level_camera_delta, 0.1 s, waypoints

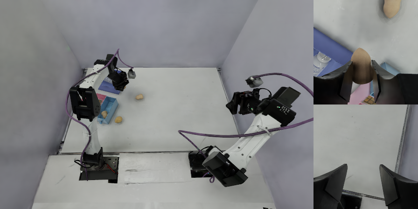R 383 556 346, -18 57 80, 97 -1 22, 61. L -226 749 588, 39 90 20, 32 8 -94, 29. Camera 855, 1 86 52, 100 -2 0

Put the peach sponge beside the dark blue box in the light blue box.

R500500500499500500501 L454472440508542508471
